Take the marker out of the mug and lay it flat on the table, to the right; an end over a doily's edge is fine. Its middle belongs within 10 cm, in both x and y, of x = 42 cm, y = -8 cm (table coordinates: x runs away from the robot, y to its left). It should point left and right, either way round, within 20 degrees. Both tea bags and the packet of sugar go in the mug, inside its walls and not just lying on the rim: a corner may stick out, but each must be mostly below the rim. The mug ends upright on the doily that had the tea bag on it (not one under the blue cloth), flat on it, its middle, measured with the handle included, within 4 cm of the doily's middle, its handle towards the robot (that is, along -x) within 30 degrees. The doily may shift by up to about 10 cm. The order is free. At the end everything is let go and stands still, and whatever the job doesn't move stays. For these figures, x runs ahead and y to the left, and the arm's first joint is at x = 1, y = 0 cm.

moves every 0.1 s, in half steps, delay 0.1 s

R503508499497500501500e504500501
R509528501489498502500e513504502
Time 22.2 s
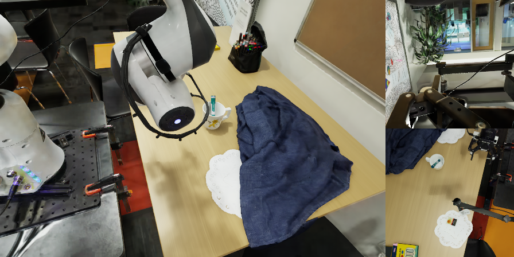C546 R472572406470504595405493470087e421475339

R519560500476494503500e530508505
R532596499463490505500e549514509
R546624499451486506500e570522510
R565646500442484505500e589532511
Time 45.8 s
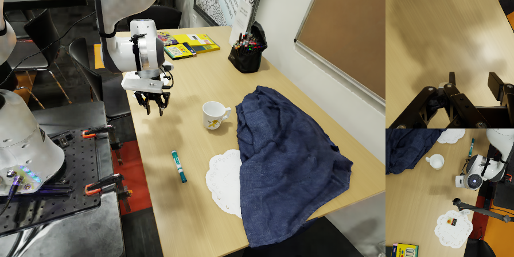C546 R474654416509599486403512520050e458498355

R455504586513526499500
R461502573510522499500
R460502574511522498500
R461502577511524498500
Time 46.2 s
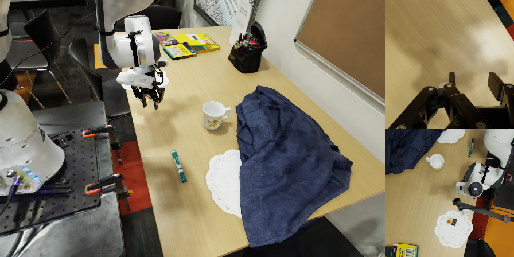C546 R467655428509599490406512533050e458501361

R457500584512526496500
R465500571511522498500
R463500574511522498500
R464500577512522496500
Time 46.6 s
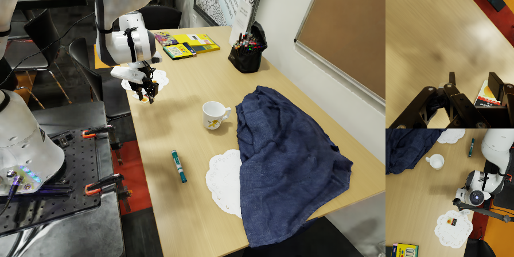C546 R461655438509599494411511543050e458503366

R463500581512524496500
R468500570509520497500
R471500562509518497500
R478500555507516497500
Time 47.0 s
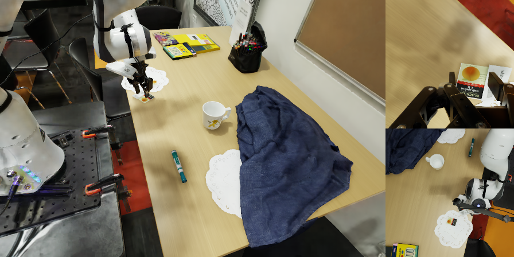C546 R455655449510599498416510554050e457505372

R481500547507516497500
R485500541507514497500
R488500533504512498500
R491500528504508498500
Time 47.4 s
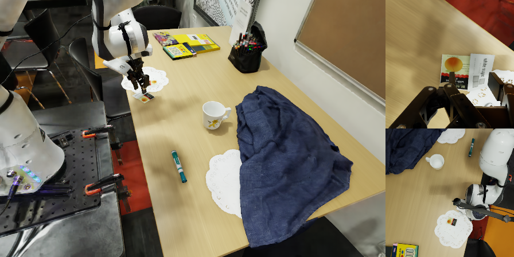C546 R451655456511599501421509561050e456507376

R493498524504506498500
R494498520504506498500
R494498520502506497500
R492498519501506498500
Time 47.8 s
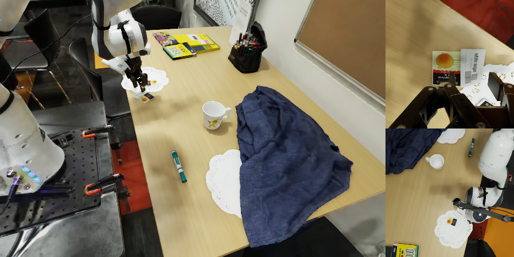C546 R450656459512599502423508564050e455508378

R495498516
R498498511
R502498504
hold
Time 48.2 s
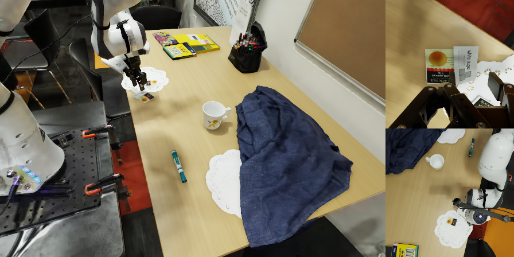C546 R449656461512599503424507565050e455508380

R503496499
R501496498
R501496498
R501496498
R501496498
R499496497
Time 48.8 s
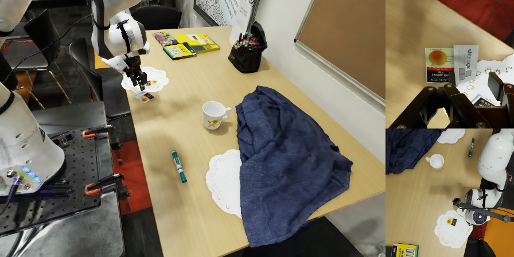C546 R449656462512599503424508565050e455509380

R499496497
R499496497
R499496497
R501496498
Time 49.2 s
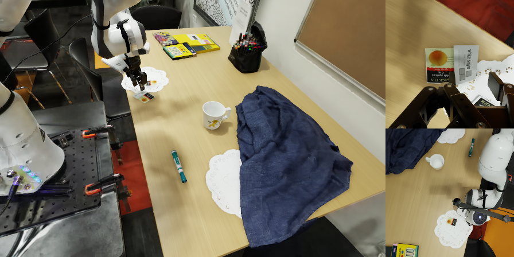C546 R449656462512599502425508565050e455509380

R501496498
R504512498e502506504
R512542493e510528514
R513560492e516538520
R509554497e517538518
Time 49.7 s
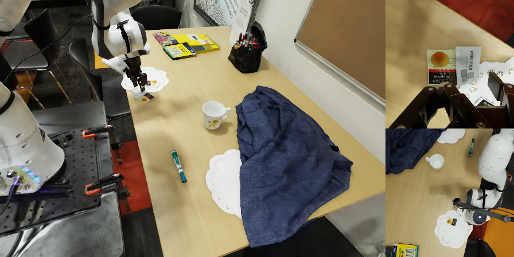C546 R450657460513599501425509565050e455509380

R501542506
R495528511508500503500
R497520512508498503500
R495516511508498503500
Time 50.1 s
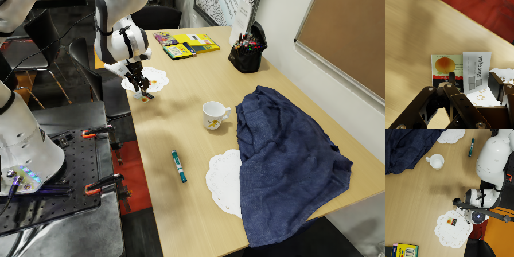C546 R452661459514599500425510566050e456512382

R494514508
R496512507
R498506503
hold
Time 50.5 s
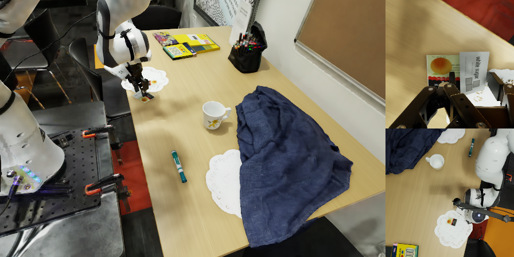C546 R451663460513599502425508565050e457513382

hold
hold
hold
hold
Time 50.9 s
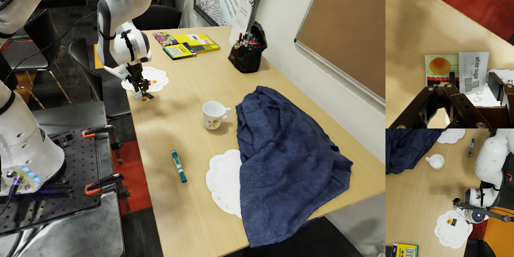C546 R451663461513599503425508565050e457514383

hold
hold
hold
R501498498500500500475
R501498498500500500475
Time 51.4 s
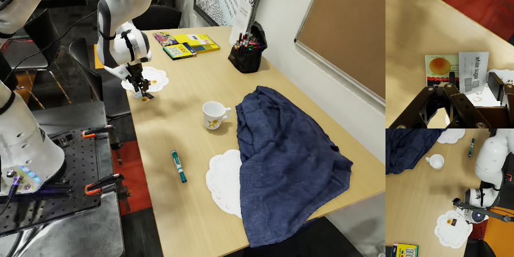C546 R451663461513599503425508565048e457514383

R501498498498500499477
R502500494498500499487
R502500494498500499489
R502500494498500499489
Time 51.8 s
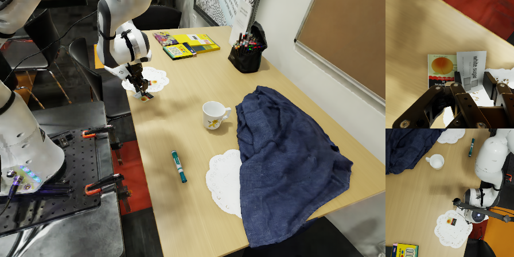C546 R451663461512599503425507565037e457513382

R502500494498500499489
R502500494
R502500494
R501500496
R501500496
R501476496
R501452496
R521448476496500502490
R541450460497500505490
R554458447496498507490
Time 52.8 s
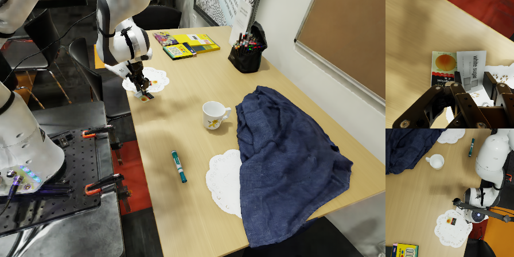C546 R453660460513599502425508566036e457512380

R561468440494496508490
R560476439496496509490
R559478440497494512490
R559478443497494512490
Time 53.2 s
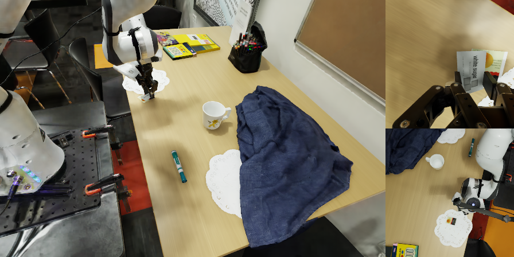C546 R465658448511599498426509566036e460508371

R561476447499494512490
R562474450498494511490
R565468456498494511490
R568462463498496511490
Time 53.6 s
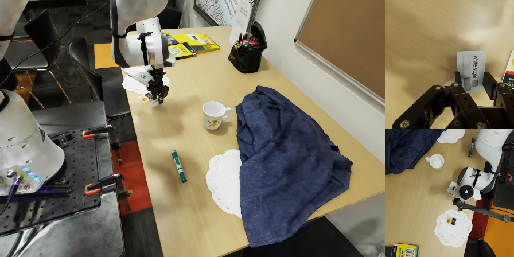C546 R477657439506600496425507565036e463507362

R569458469498496511490
R576454476499494509490
R581452482499494509490
R585450487499494509490
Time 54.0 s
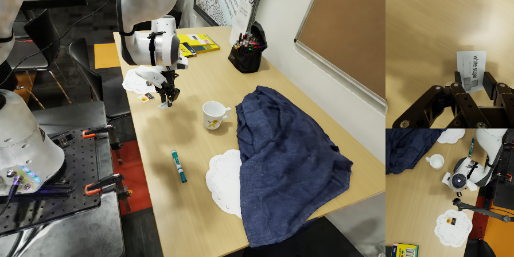C546 R486653432503600494424506565036e464506356

R586450490499494509490
R588450491499494509490
R587450492499496509490
R587452492499496512490
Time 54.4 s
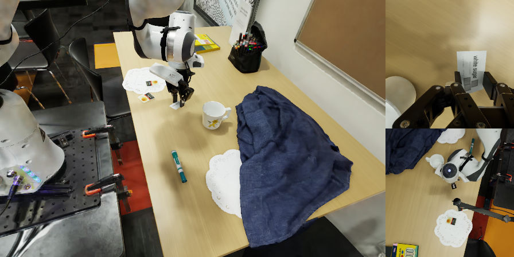C546 R501647426500600490424506564036e465505350

R587452492499496512490
R587456495501496513490
R560468506504496512490
R559472508504496512490
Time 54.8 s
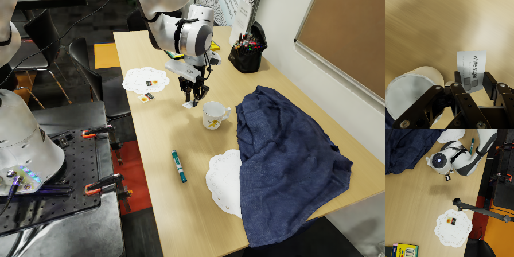C546 R512641421498599487423507564036e466505347

R562474508506496513490
R570472506506496513490
R560476511506496513490
R554480512507496512490
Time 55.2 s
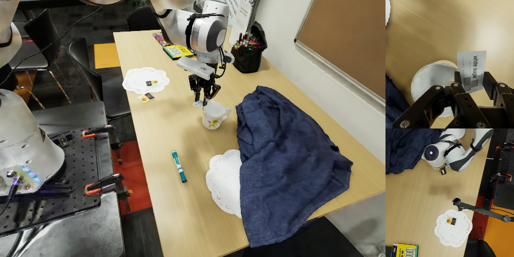C546 R521637418496599485423507563036e467507346

R545484515507496512490
R539484516507496512490
R537486517507496512490
R531488518507496512490
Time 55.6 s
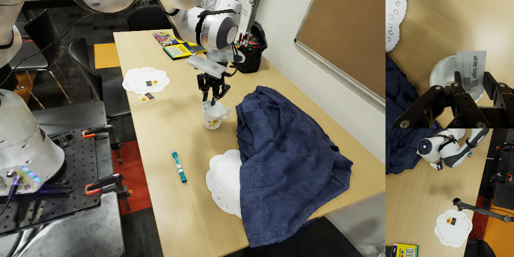C546 R528634416494598483423506563036e468509346

R526490522509496511490
R523492523509498511490
R521492523508498510490
R519492522508498510490
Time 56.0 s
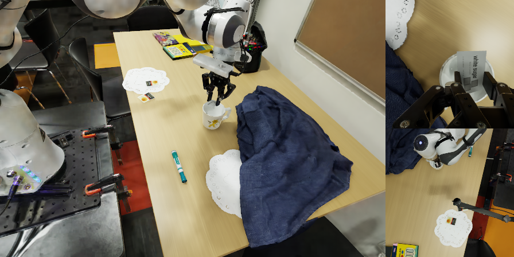C546 R532633414493598483423505563036e469510346

R519492522509496508490
R512496525509496508490
R508498527509496508490
R504498527509496508490
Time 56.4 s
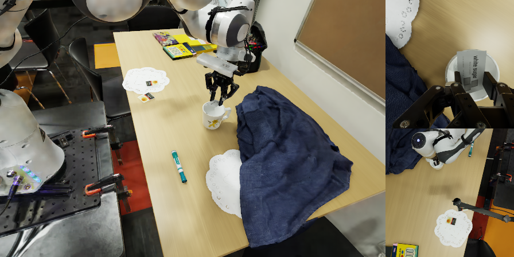C546 R534632414492598483423505563036e470511346

R503498528509496508490
R501498527509496508490
R501498527509498508490
R502500523507498504490
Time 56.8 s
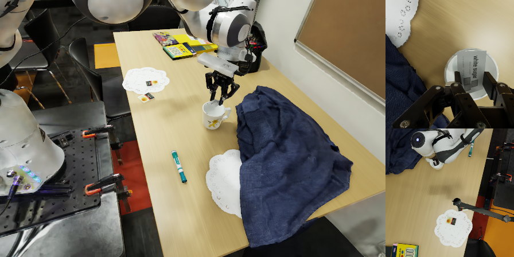C546 R534632415490598484422502563036e470512346

R503502517
R502502508
R499502504
R500500500
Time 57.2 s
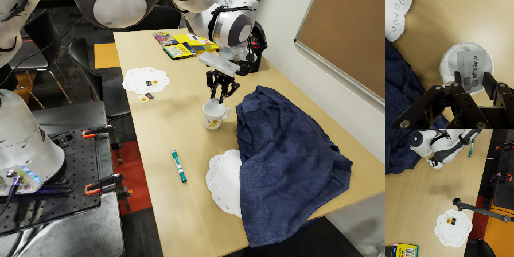C546 R535632417489598486422500562036e471513346

hold
R501498496
R501498496
R501498496
R501498496
R501498496
R501498496
R501498496
R502536494e509518504
R500610493e528556512
R496648492e536576514
R497632501e534572513
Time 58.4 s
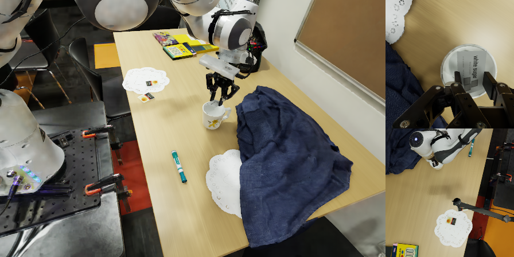C546 R534639415489598485421500562036e472516347

R499592509
R507542514
R517512514502502494490
R517502514502502494490
